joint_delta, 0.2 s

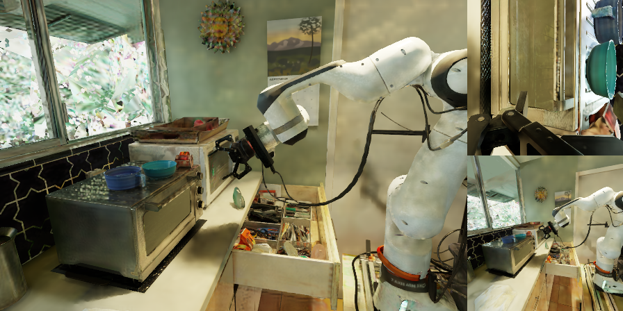R joints -6 -23 3 -142 86 155 3, 574 5 287, 78 38 -50, 53 1 85, 88. Camera 205 772 543, 35 -90 -24, -93 -36 -3

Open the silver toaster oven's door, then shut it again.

R496494505495499499498501
